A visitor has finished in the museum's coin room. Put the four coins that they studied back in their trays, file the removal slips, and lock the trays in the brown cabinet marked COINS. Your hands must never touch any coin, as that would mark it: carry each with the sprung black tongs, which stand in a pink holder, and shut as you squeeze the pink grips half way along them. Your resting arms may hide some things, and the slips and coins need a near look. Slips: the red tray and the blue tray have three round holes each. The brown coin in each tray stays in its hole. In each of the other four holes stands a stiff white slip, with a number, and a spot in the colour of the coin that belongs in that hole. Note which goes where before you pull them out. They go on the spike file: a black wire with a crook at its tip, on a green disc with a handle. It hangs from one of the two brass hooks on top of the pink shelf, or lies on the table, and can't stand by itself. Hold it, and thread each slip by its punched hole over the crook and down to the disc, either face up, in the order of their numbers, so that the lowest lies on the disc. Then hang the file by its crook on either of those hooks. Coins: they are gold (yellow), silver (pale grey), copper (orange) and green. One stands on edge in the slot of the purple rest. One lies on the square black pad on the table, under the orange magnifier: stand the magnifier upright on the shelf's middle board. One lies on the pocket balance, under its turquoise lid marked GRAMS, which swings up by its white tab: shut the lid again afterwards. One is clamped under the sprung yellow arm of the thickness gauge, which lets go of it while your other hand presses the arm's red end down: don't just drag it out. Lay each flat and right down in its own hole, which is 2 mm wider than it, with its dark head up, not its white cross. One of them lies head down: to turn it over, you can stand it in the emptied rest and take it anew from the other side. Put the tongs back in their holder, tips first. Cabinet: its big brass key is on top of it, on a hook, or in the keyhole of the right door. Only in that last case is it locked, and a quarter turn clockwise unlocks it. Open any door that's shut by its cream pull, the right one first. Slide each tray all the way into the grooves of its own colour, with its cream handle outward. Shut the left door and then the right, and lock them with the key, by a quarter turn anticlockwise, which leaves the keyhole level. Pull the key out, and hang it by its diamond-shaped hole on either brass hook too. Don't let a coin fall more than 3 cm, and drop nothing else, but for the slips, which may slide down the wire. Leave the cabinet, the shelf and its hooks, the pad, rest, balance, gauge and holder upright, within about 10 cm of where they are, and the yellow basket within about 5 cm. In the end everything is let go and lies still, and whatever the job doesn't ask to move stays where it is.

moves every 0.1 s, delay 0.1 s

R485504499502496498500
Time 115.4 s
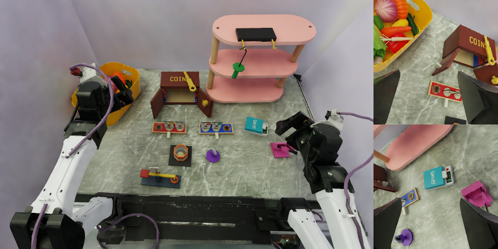C557 R592657351518536592584544467086 L438646380497532595591462516085

R471509498503491497500
R459512497505488495500
R470504499507492496500
R474498502510495497500
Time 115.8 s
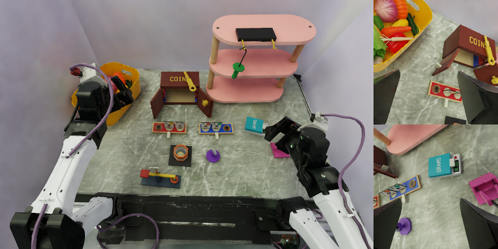C557 R580665350505539592590539479086 L438646380497532595591462516085

R474495503512495497500
R466498503513493497500
R472496503511494498500
R474495504511495498500
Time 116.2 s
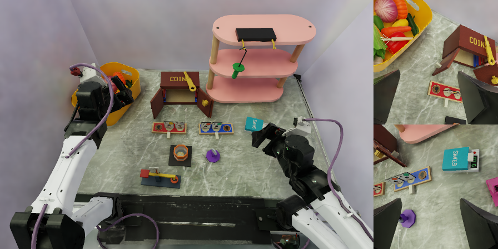C557 R569668349494533594593536493086 L438646380497532595591462516085

R472495505511495497500
R464500504512492496500
R469499503510493496500
R471497504511494497500
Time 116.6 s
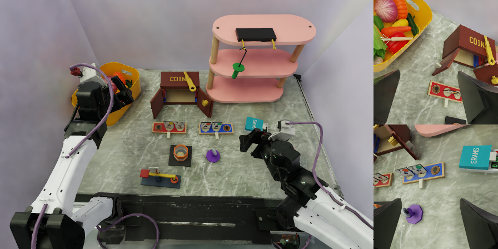C557 R558672348486530594595531504086 L438646380497532595591462516085

R469493505512494498500
R461496503513491498500
R468496503510493499500
R469495503511493499500
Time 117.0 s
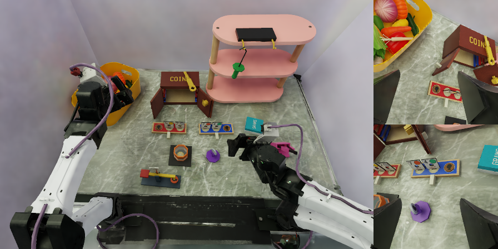C557 R548676348477527594596525516086 L438646380497532595591462516085

R466492503512492500500
R458492501513489500500
R466493501511491500500
R466493502511491500500
